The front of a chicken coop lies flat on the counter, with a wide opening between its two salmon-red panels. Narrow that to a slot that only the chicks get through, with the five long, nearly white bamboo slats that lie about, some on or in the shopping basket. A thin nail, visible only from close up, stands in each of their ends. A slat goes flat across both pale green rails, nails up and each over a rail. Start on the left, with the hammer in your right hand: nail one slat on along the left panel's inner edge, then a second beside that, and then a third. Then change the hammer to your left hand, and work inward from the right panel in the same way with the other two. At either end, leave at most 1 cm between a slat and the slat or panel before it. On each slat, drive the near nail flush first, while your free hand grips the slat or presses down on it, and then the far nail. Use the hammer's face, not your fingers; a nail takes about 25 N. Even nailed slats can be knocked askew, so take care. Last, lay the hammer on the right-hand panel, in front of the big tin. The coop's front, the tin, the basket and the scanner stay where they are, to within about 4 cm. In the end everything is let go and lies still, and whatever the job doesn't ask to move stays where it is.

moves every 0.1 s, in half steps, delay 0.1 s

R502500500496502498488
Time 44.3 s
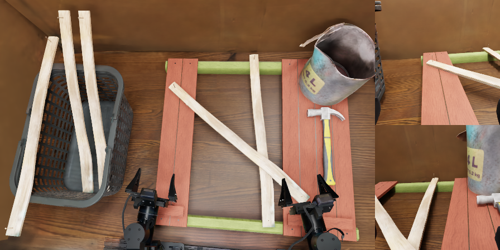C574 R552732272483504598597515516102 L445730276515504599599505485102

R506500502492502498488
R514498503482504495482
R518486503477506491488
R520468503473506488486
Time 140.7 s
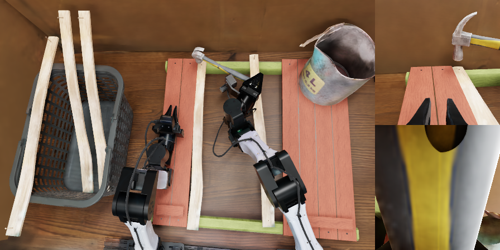C574 R532750360555504584509400499036 L454747335515500599599500485012

hold
hold
R502502502501502510490
R506508504501502522490
R506502506503502522490
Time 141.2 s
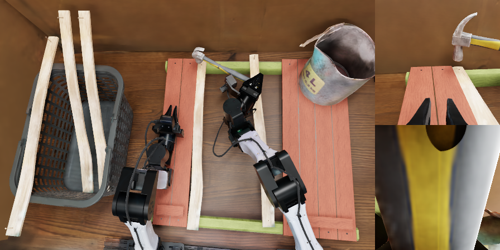C574 R532753360555509583511401503036 L454747335515500599599500485012

R504480508533504550490
R500466508557506577490
R500466508524502527490
R500468508482496467490
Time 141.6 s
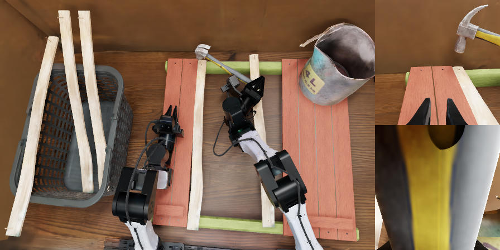C574 R532754360555510583533406489036 L454747335515500599599500485012

R500472508443490411490
R498472506421488380490
R498472506467494446490
R498472506513500515490
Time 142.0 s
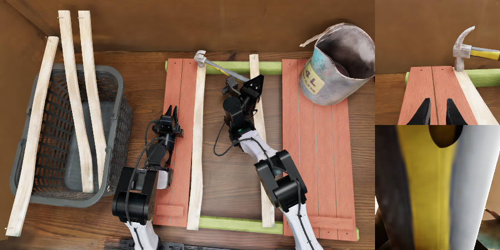C574 R532751361555508583501400509036 L454747335515500599599500485012

R502496502542504566490
R502494502566508602490
R502492502531504546490
R502492502485498477490
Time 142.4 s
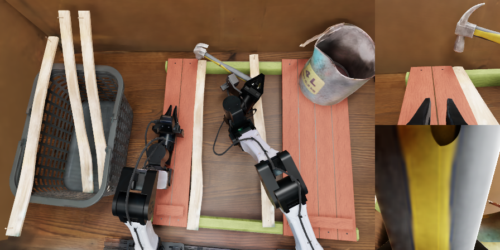C574 R532752361555509583531406490036 L454747335515500599599500485012

R502492502443492413490
R502492502421488380490
R502492502465494444490
R502492502513500517490
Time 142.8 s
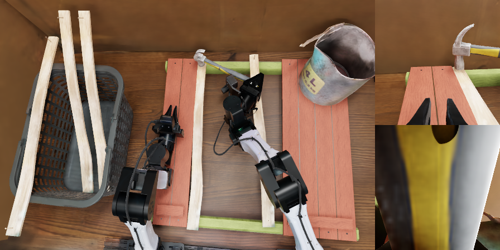C574 R533750361555508583499400509036 L454747335515500599599500485012

R502504500542506568490
R502502500566508604490
R502496502531504548490
R502498502485498477490
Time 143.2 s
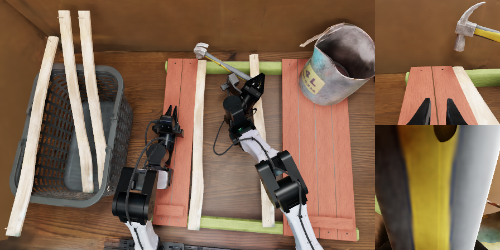C574 R532751361555509583531406489036 L454747335515500599599500485012

R504498502443492413490
R502498502419490381490
R502498502463494444490
R502496502511500517490
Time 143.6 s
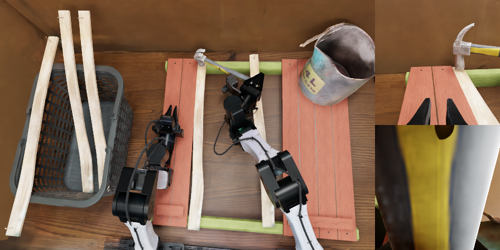C574 R533750361555508583499400510036 L454747335515500599599500485012

R502504500516502529490
R502502500514502525490
R502498502509500514490
R502498502504500506490
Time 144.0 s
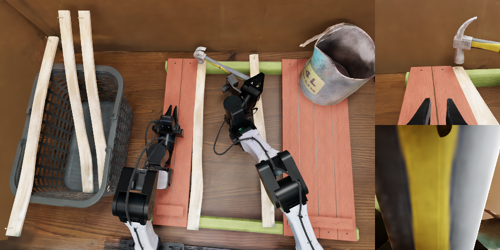C574 R533751361555509583511401504036 L454747335515500599599500485012

hold
hold
hold
hold
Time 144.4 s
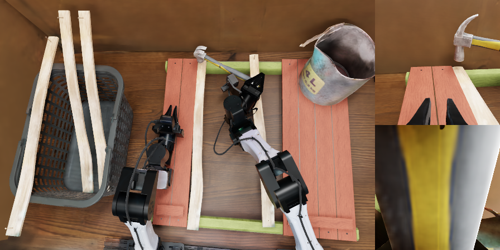C574 R533751361555509583511401503036 L454747335515500599599500485012

hold
hold
hold
hold
R500492498502500504490 L498484500498498502540
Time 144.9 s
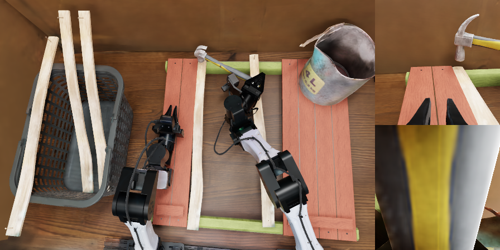C574 R533751361555509583512401503036 L454747335515500599599500485012

R500486498504500508490 L494468500496498502540
R502478492509496516490 L490432501494496502518
R505470486511492521490 L488392499500496502500
R507458484513490523490 L484376501504494504500
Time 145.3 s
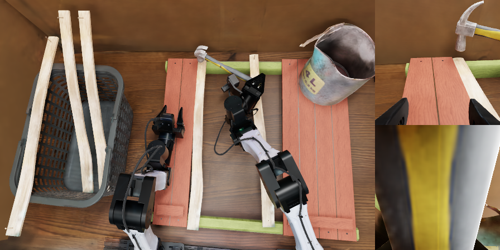C574 R534755360554511584516401503036 L454745334515510598599500485052

R509434481520488527490 L480374501504494504500
R509418479526484531490 L478378499502492504500
R509414475526480533490 L478374497502492506500
R503426482522484527490 L484392499508494506500
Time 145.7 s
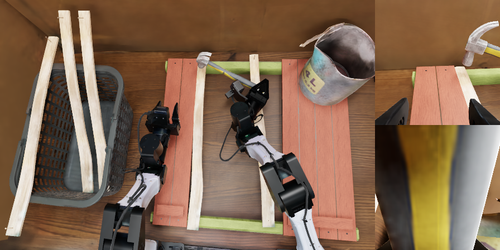C574 R536752355547512587527404499036 L452731333512517598599500487052

R501442480517482523490 L478394497508494506500
R503454476515478523490 L472402494500494506500
R506458470513474523490 L465386490498494506500
R503456480511480517490 L476390493508496504500
